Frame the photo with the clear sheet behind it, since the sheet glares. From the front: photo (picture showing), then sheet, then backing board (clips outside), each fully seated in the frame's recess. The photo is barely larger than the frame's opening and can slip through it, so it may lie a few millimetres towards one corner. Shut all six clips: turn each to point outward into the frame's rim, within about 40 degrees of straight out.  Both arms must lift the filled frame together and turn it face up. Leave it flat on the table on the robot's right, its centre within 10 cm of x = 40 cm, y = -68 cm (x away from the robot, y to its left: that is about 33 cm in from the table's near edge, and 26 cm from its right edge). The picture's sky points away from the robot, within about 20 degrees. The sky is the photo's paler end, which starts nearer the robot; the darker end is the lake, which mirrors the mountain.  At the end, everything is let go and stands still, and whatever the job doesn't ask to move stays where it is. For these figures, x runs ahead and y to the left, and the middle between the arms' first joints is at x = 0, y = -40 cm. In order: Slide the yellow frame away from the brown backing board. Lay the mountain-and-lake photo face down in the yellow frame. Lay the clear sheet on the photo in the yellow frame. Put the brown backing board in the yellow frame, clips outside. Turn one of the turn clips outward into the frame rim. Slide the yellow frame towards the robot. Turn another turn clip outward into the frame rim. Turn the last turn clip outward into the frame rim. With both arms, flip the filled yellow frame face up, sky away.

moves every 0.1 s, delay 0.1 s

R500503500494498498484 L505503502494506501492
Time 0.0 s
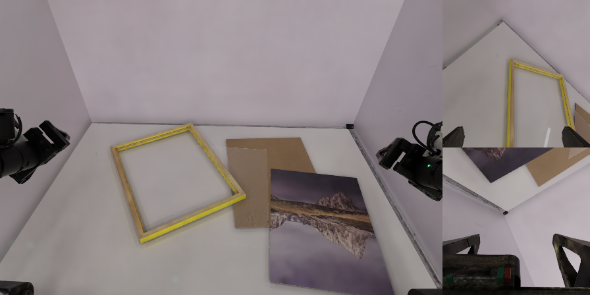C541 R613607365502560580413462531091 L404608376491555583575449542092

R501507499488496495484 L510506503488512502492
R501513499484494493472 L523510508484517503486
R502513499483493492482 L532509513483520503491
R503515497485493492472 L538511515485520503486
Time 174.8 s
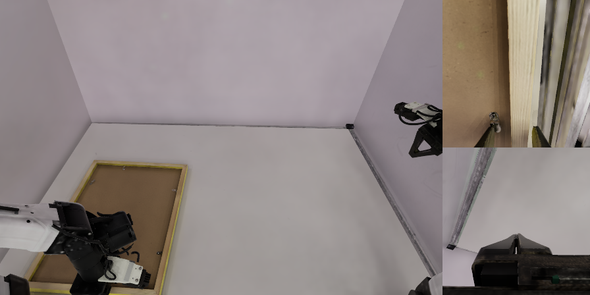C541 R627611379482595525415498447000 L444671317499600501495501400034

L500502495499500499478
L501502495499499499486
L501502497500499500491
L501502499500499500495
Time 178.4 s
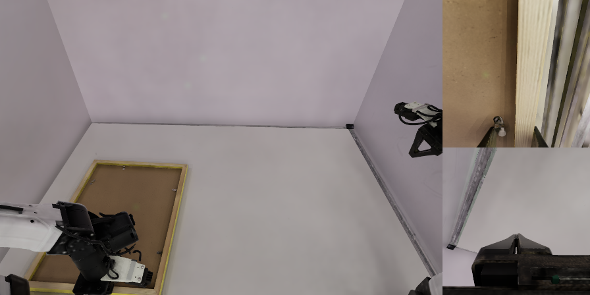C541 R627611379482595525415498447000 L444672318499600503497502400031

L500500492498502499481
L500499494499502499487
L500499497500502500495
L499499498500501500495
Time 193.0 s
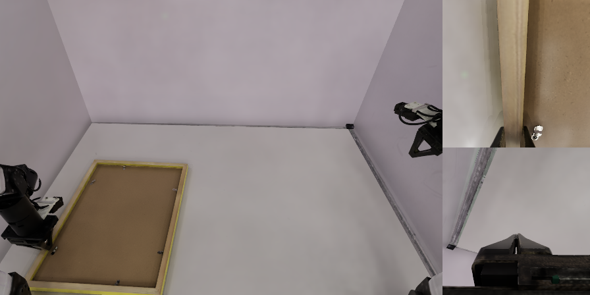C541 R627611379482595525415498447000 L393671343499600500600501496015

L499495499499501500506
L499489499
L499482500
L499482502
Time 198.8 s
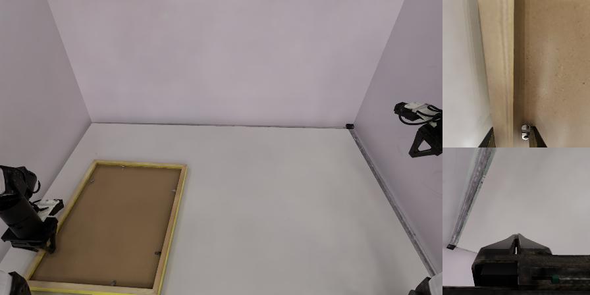C541 R627611379482595525415498447000 L394672342501600499600499496031

L495498506
L495498506
L495498506
L495498506
L495498506
L495498506
L495498506
L497497504501500502514
L498495501501500502513
L498488503501500502514
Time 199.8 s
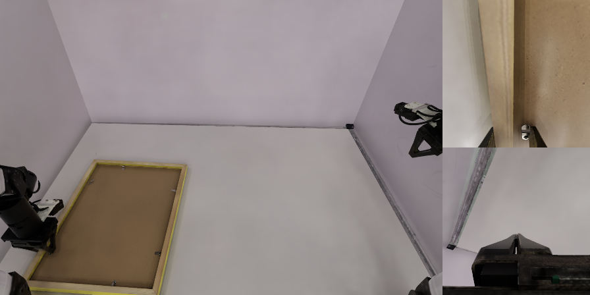C541 R627611379482595525415498447000 L393672342500600498600500496037

L502481503
L502479506
L502478511
L502485510503500500500
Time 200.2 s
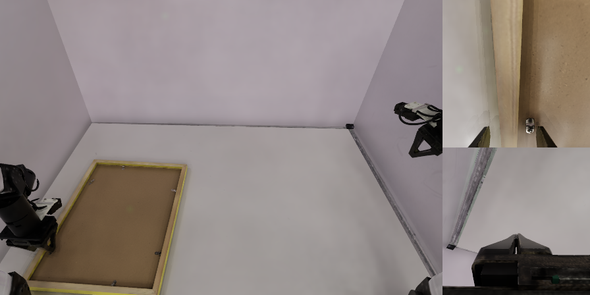C541 R627611379482595525415498447000 L392670342500600497600500496044

L503492506
L504499503
L504503503
L504506501
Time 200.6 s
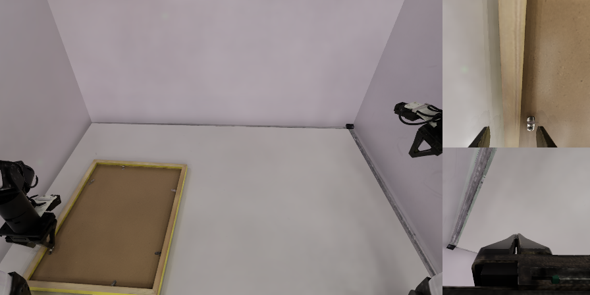C541 R627611379482595525415498447000 L392669343499600499600501496044

L504509500
L505510500
L504507501
L504504502
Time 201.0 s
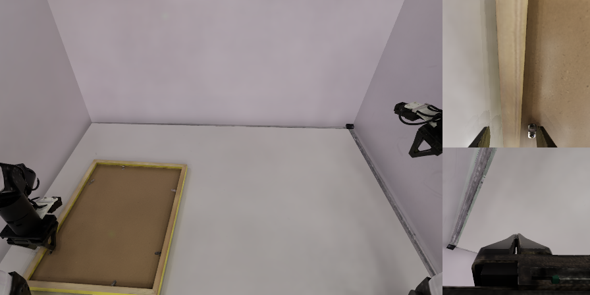C541 R627611379482595525415498447000 L392671343499600499600501496044

L504501501
L504500501
L503500500500501500489
L502500501500501500489
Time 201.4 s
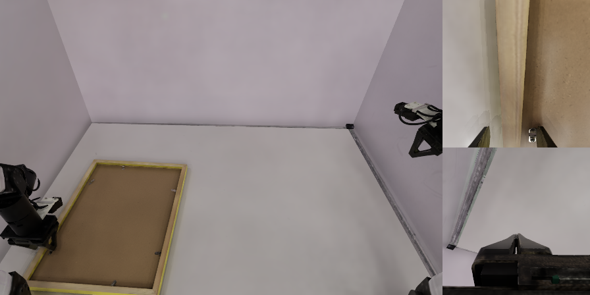C541 R627611379482595525415498447000 L392672344499600499600501496043

L500500500500501500479
L499500500500500500486
L497500500500500501479
L497500500500501500482
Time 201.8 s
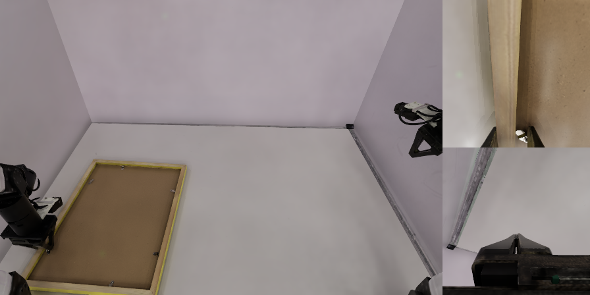C541 R627611379482595525415498447000 L392672344499600500600501497027

L498500500500501500483
L498500500500502500484
L502500499499501499494
L502500499499500499494
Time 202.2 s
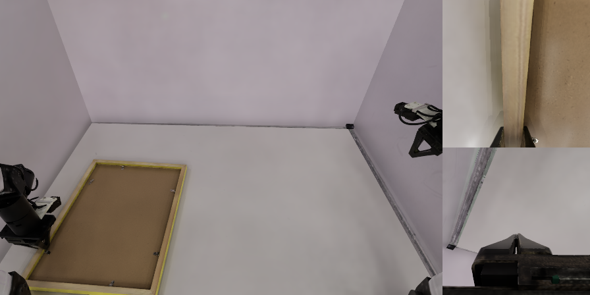C541 R627611379482595525415498447000 L391671344498600500600502496016

L502500498499500499494
L502500499499500499504
L502500499
L502500499
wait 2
L501500500500500499514
L501499500500500499512
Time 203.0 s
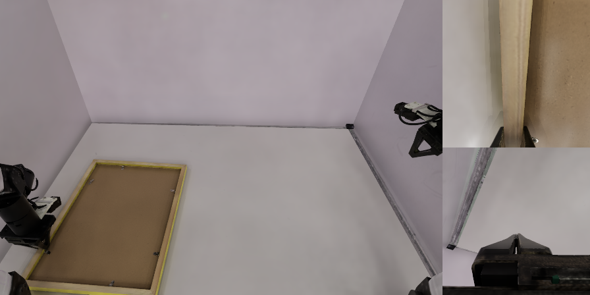C541 R627611379482595525415498447000 L391672344498600500600502496016

L501492500500500499510
L502483500
L501474500
L500465502
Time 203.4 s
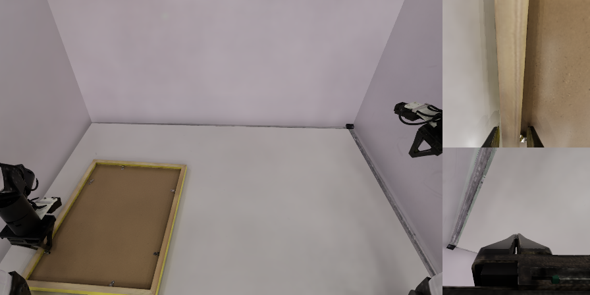C541 R627611379482595525415498447000 L391671343499600498600501496027

L499463504
L499466504503500501500
L501476516502500501511
L504484530501500501511
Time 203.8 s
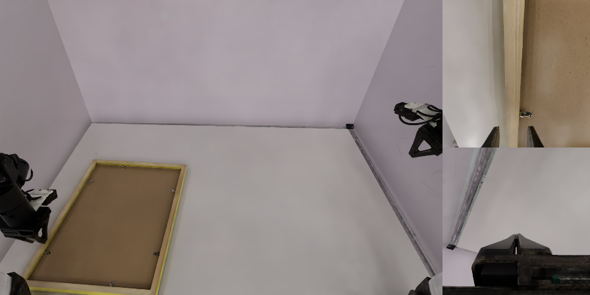C541 R627611379482595525415498447000 L391663344499600498600501496029

L504489540502500501507
L505494546502500501509
L504495547503499501509
L504494547504499501506
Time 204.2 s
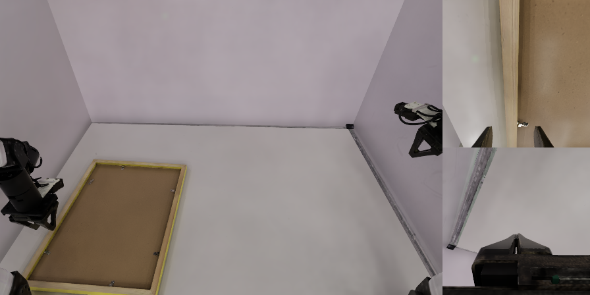C541 R627611379482595525415498447000 L392661354500600496600500494043

L505495549504499501509
L506495550504498501509
L506495548503498501506
L506496548503499501506
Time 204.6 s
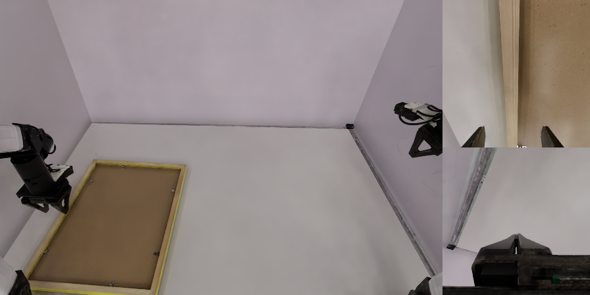C541 R627611379482595525415498447000 L393662368499600497600501494053

L507496547503499501506
L506496543
L507497545
L507497543
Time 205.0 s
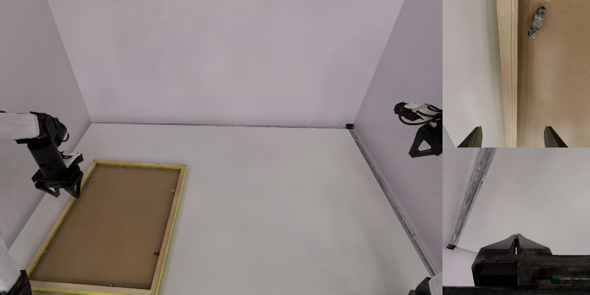C541 R627611379482595525415498447000 L394663380499600498600501494059

L506497542
L506496529
L505495523
L505494520
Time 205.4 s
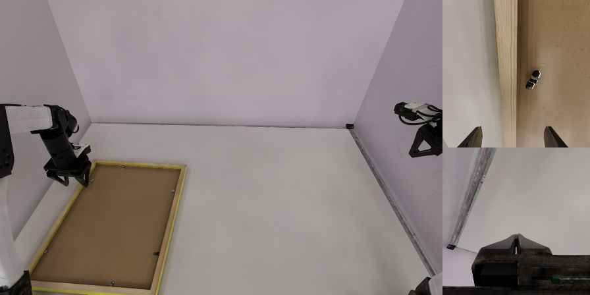C541 R627611379482595525415498447000 L395665393499600499600501494059

L505494523
L505495521
L505495516
L505494514
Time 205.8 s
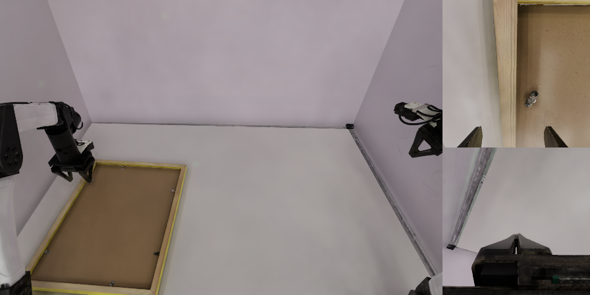C541 R627611379482595525415498447000 L395666398499600498600501495059

L504493514
L504493515
L505494514
L505494512
